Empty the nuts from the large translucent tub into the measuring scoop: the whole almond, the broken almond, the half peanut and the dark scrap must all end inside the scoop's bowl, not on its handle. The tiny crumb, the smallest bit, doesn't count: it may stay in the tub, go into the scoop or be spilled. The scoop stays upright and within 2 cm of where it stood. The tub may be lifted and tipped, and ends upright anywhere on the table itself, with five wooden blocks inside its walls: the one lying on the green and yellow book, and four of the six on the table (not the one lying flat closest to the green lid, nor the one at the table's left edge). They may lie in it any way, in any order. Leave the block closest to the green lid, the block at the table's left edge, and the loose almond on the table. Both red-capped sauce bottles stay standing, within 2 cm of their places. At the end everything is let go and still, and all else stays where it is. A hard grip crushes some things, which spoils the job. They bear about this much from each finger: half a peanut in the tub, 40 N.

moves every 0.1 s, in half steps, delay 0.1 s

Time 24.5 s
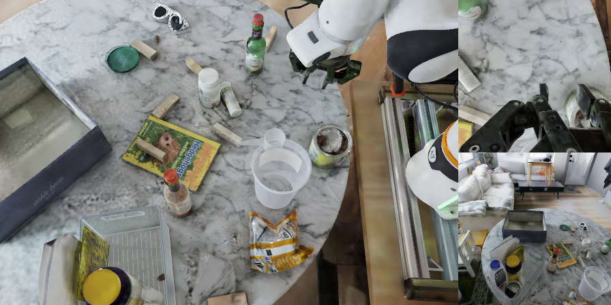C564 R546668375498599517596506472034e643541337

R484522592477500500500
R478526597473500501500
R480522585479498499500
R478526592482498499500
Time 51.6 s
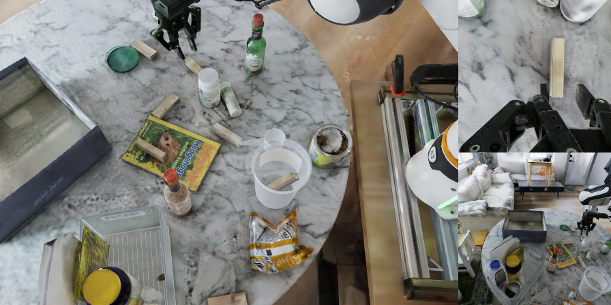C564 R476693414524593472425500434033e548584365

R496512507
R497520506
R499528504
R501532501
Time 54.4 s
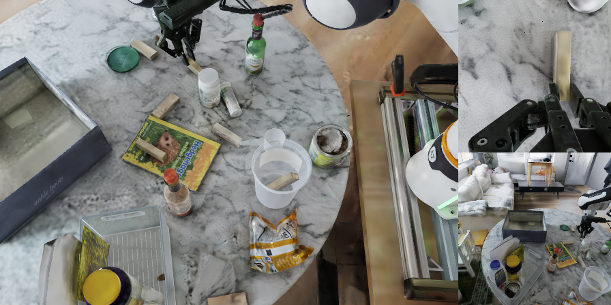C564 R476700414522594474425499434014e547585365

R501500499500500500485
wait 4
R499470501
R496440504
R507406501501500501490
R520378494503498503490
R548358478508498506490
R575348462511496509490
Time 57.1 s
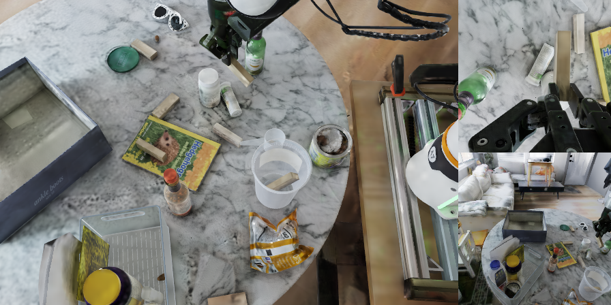C564 R502659379501600496430498428014e598537339

R533472431514502511490
R537472424516502513490
R530472439514502511490
R531472435514502511490
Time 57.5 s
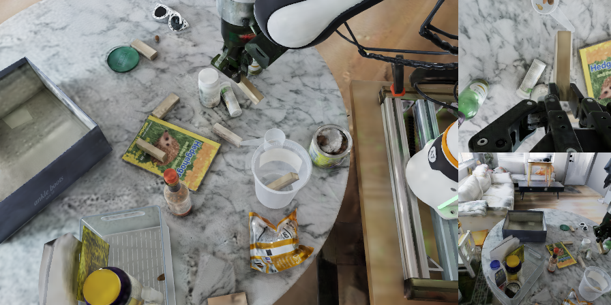C564 R507658367497600500431498428014e609536337

R531470435514502511490
R534470427516502513490
R526472441514502511490
R527472439514502511490
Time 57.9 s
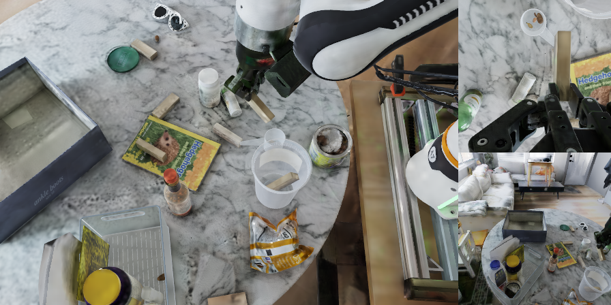C564 R512656356493600504432498427014e619535334

R527472439514502511490
R527472439516502513490
R524472445514502514490
R520474455513504513490
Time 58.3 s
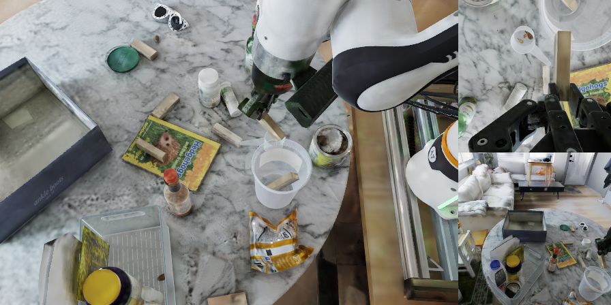C564 R516655345489599508433499426014e628536332

R516474465511504511490
R510476476511504509490
R504476482511504509490
R501478487510504507490
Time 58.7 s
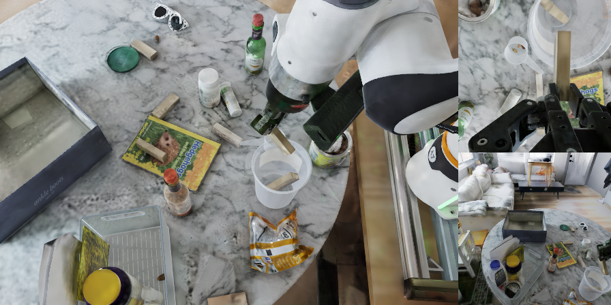C564 R520654338486598510433498425014e635538331

R500478489510504507490
R499480490508504506490
R499480490508504506490
R499480490508504506490
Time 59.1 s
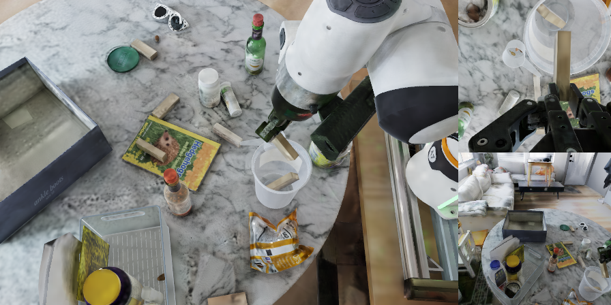C564 R521654335485598512434499425014e638539330

R496480496508504506490
R494480500508504506490
R493480504507504504490
R490480507507504504490
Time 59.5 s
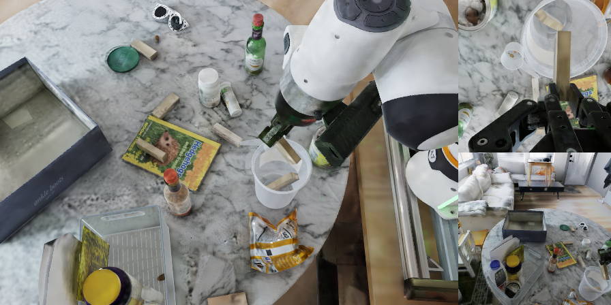C564 R522654333484598512434499425014e639539330

R490482507507504504490
R490482507507504504490
R491484506506504503490
R493486507
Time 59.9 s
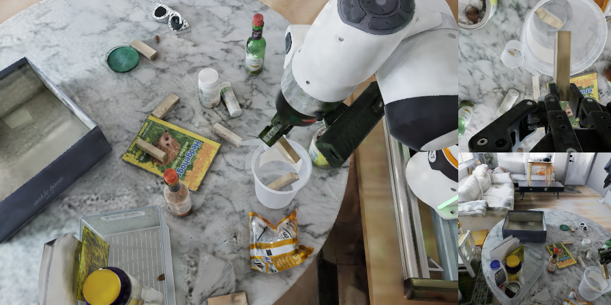C564 R522653333483598514433499426014e640539330

R494490506
R496494507
R499498507
R500500506
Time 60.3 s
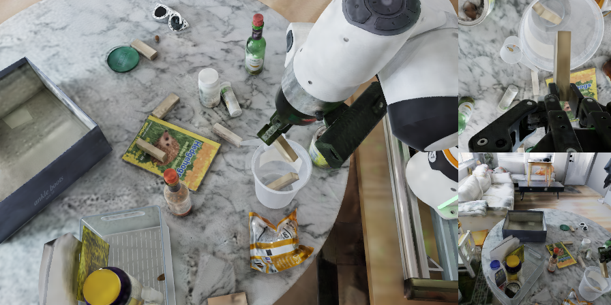C564 R521651333481597515432498426014e641539329

R501500504
hold
hold
hold
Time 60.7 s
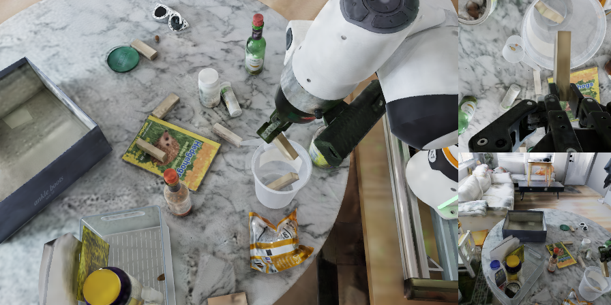C564 R521651334482597516432499427014e641539329

hold
hold
hold
hold
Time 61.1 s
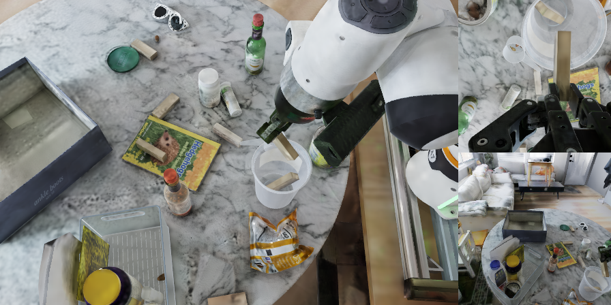C564 R521651334483597516432500427014e640539329

hold
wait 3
R506516483503498503490
R514532466504498504490
R514558466
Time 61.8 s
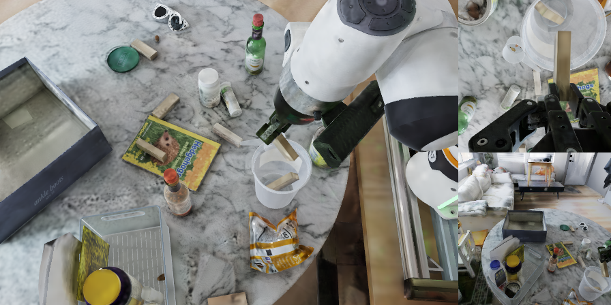C564 R521652333483597516433500426014e639539329

R511580475500500506490
R509594489
R504600499
R500576500
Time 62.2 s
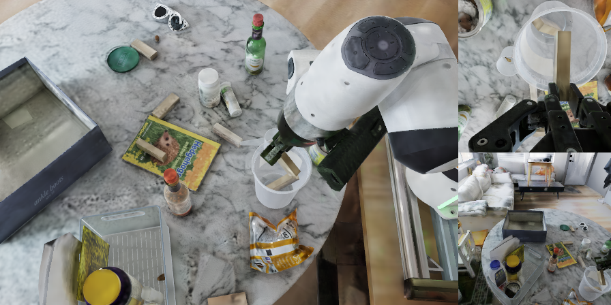C564 R523661329482597517434501425014e635538327

R500568497
R499560496
R500558494499502504490
R501546496
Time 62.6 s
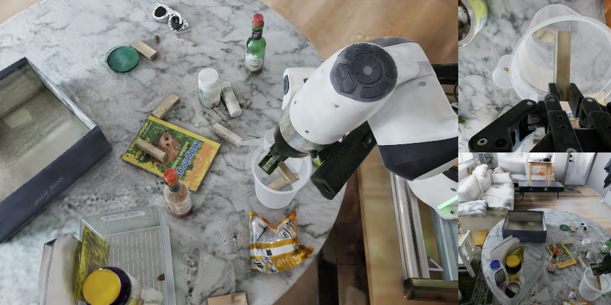C564 R523671330482597518434502425014e624536326

R503542494497502506490
R503536494497502506490
R503532494497502506490
R504530493497504506490
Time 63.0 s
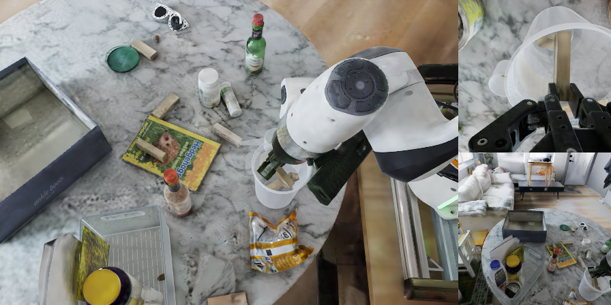C564 R522677330482597518434502425014e617535325

R504526493497504506490
R504524493497502506490
R503524494496502504490
R503520494496502504490
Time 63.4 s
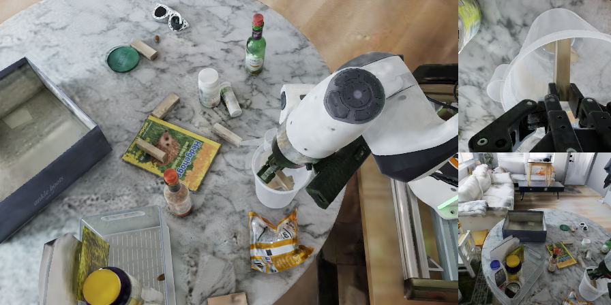C564 R523680330482597519433502425014e613535325

R501514493496502504490
R500508492496502504490
R499504490497502506490
R497502492497502506490
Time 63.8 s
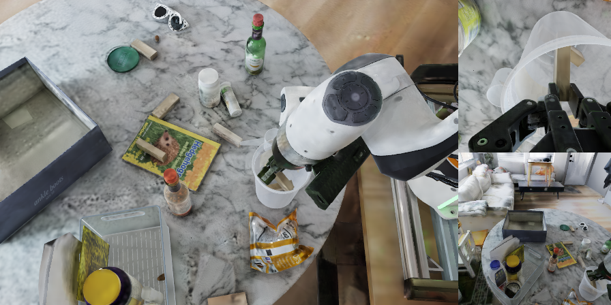C564 R523682330483597518433502425014e610536325

R497500492497502506490
R500502494
R503502497
R506502500
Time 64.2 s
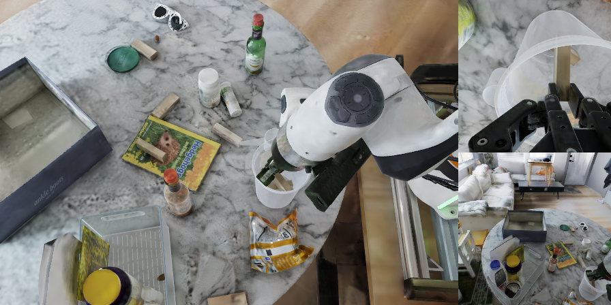C564 R522682329481597517433500426014e610536325

R506502500
R506500500
R504500501
hold
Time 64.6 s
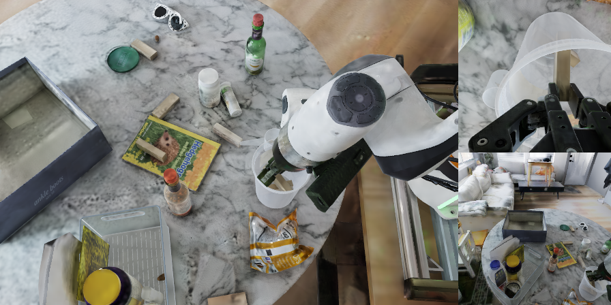C564 R523682329481597517433500426014e610536325

hold
hold
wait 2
R499496501500500500514
R500496500500500500508
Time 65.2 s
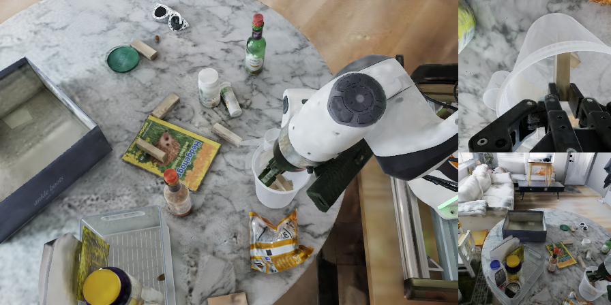C564 R523683329481597517433500426014e610536325

R500496500500500500508
R500496500
R501464501
R503430500
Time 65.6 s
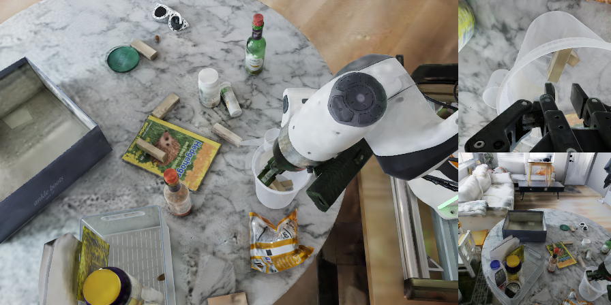C564 R522682329480597517432499426022e612536325

R504396499
R506374497
R490388516500494497500
R474410537496492493500
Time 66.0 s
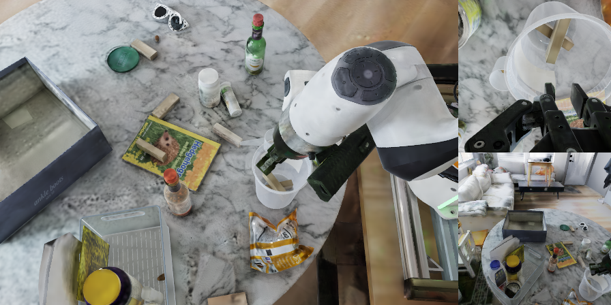C564 R521669330480596517431499427022e624536325

R476448535494492491500
R467492541492492486500
R460526542490492482500
R450546552487490479500
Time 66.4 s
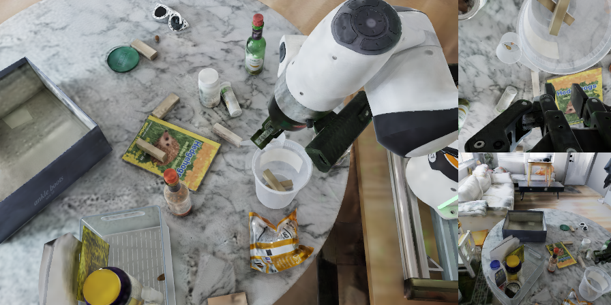C564 R518660337479597515433497426022e631537328

R455546542490492482500
R445552546490492482500
R440558548492492483500
R433562558489492483500
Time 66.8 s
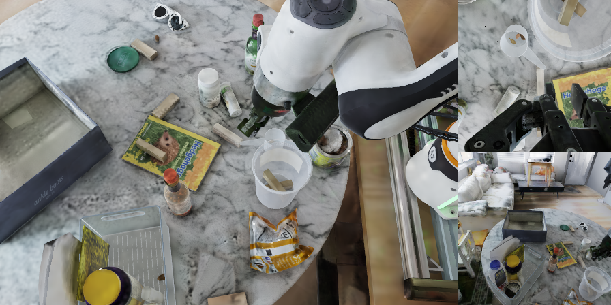C564 R514665344486598511435499424022e619535331

R443554548492492486500
R440558551490492487500
R440560551490492487500
R440560551490492487500
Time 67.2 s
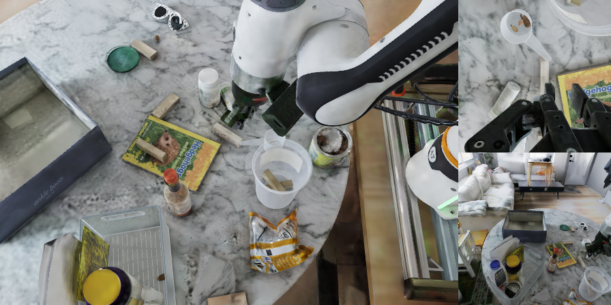C564 R507671351491599506437499423022e605536334

R443558551493492487500
R450554544494492489500
R457548537494492489500
R463540528494494491500
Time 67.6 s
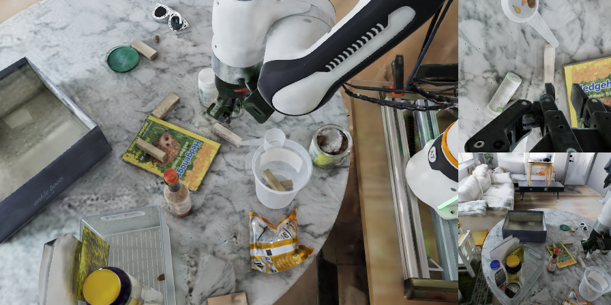C564 R501676358494600503438499421022e594538336

R470534524494494491500
R476530518494496491500
R480526517494496491500
R483526514494496491500
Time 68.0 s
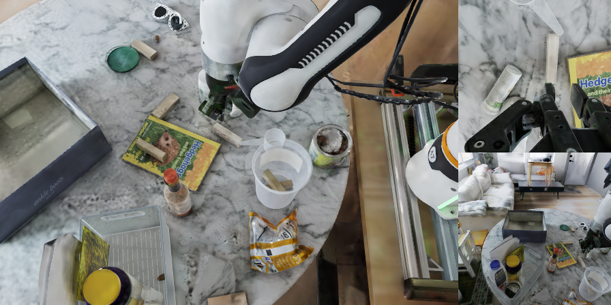C564 R498680361495600502439499421022e587540337

R483524514494494491500
R486524511496494490500
R489520508496496490500
R493518504496496493500
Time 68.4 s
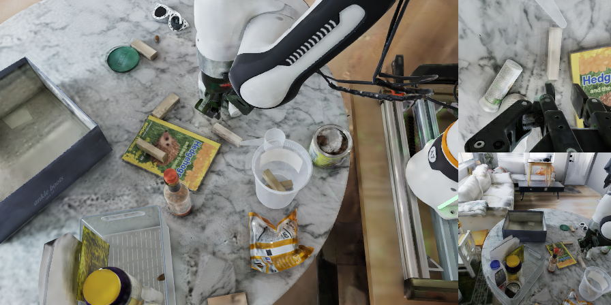C564 R496681363496600501440499420022e585541338

R494516503496496493500
R499514501496496493500
R497514500496498493500
R497514500496498493500
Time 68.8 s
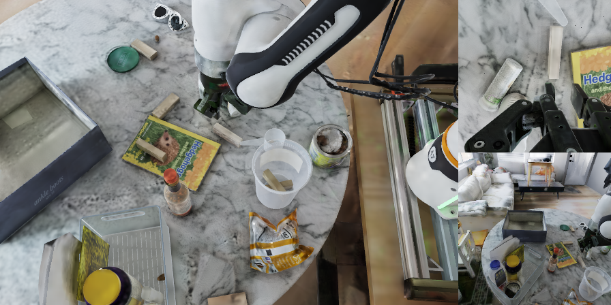C564 R496682363497600501440499420022e583542338

R496512501497498494500
R496510501
R499506501
hold
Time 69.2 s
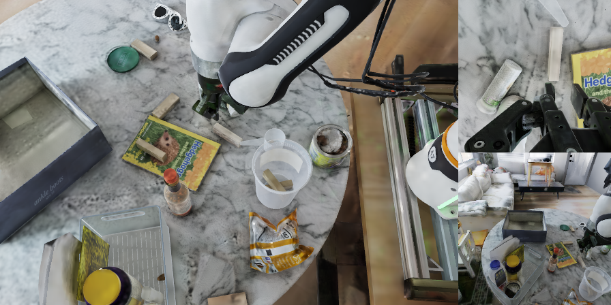C564 R495683364499600500441499419022e581542339

hold
R501496499
R501496499
R501496499
R501496499
R501496499
R501496499
R501496499
R504524499500500500511
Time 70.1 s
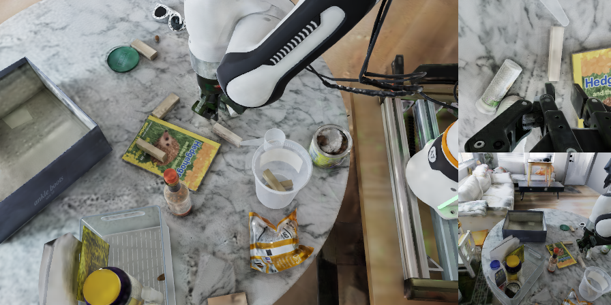C564 R495684364500600500441500419022e580543339

R504546499500500500511
R504552499500500500508
R501562499
R497562500
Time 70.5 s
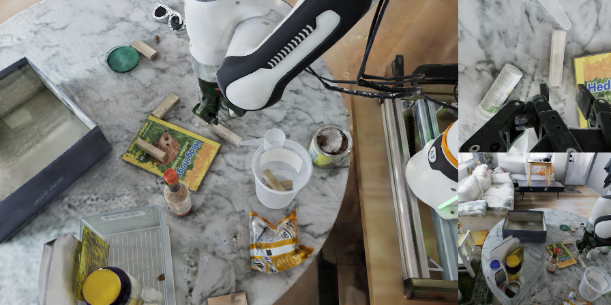C564 R496687363501600499441500419033e579544339

R494558500
R493542499
R492528497
R492518497
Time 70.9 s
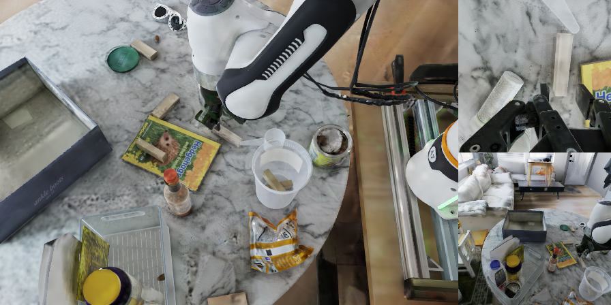C564 R497693364502600499441500420033e574546340

R489512497
R489520497
R493526499
R499530499
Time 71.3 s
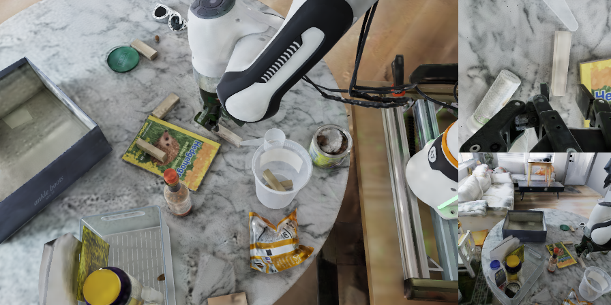C564 R496694363501600499441500419033e573547340

R500530500
R499528501
R499526501
R499522501
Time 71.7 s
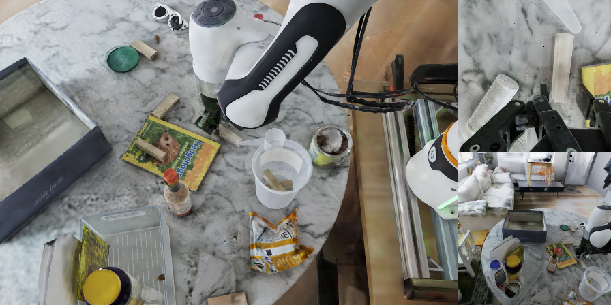C564 R496698363500600499441500419033e571548340

R496516501
R496510501
R496506501
R494504503
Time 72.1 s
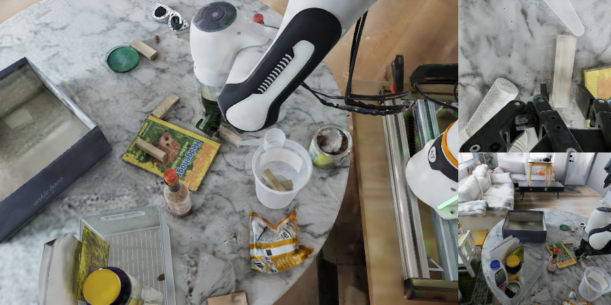C564 R496700363501600499441500419033e570549340

R494504503
R496504501
R497504503
hold
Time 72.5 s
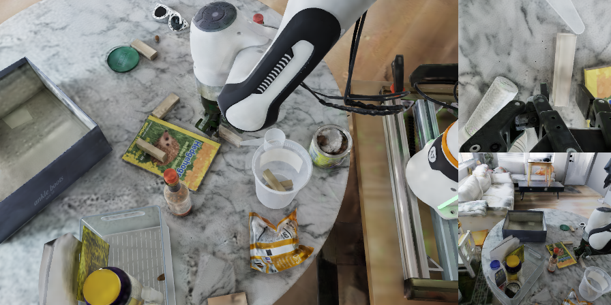C564 R496700363500600499441500419033e569549340

hold
hold
hold
hold
R501498499500500500467
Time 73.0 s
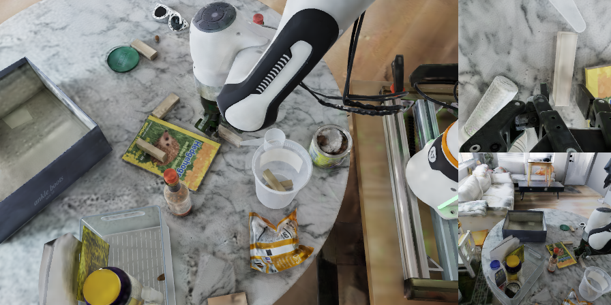C564 R496700364500600500441500419033e569550340

R501498499500500500467
R501498499500500500470
R501498499500500500479
R501498499500500500484
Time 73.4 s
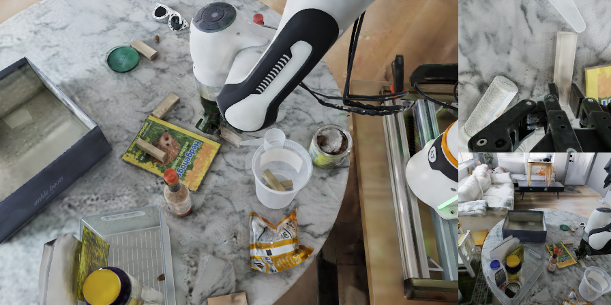C564 R495700363500600499441500419015e569550340

R501498499500500500484
R501498499500500500484
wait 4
R491492506
R483484511
R482454513
R486428511
R499398507500500500490
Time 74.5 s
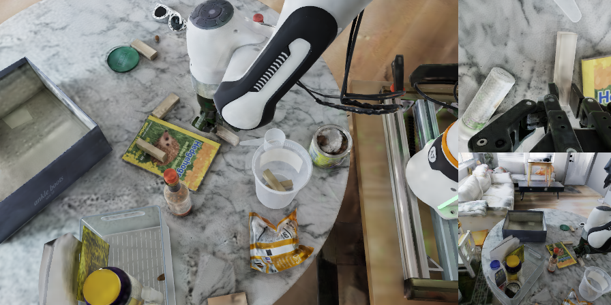C564 R493698364498600500441499419015e570549340

R510376501504500501490
R527358487508498506490
R544348473513498510490
R570354448514500514490
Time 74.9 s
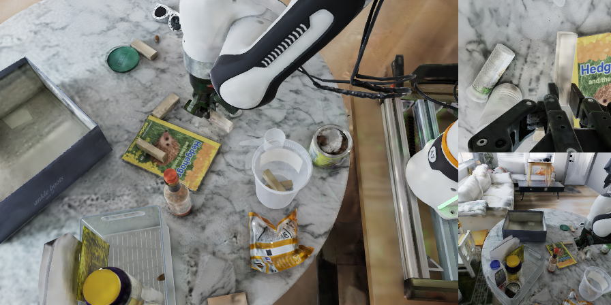C564 R490682365494600501443498418015e581543339

R588364427515502516490
R598396420514502514490
R599422418513502513490
R596444424513502513490
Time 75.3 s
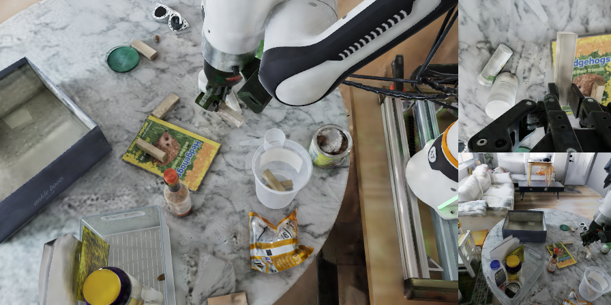C564 R497663355485599508444498417015e603536334

R577466447508504509490
R572476448508504509490
R567484448508504509490
R565486444510504510490
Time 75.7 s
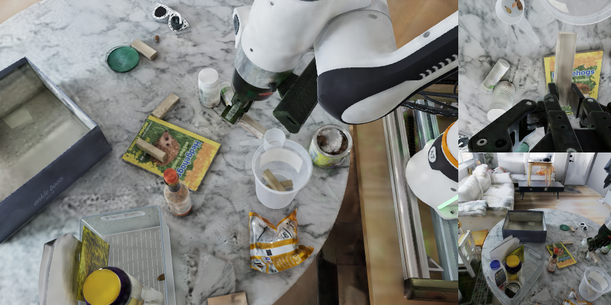C564 R506658346481597511445499417015e620535331

R560488446508504511490
R554488455507504510490
R544490465507502510490
R535490473506502509490
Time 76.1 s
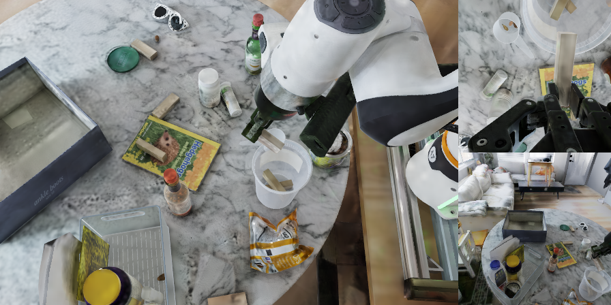C564 R514656338477596515445500416015e630537328

R530492479504502507490
R524494482504504507490
R523496483503504506490
R521496482503504506490
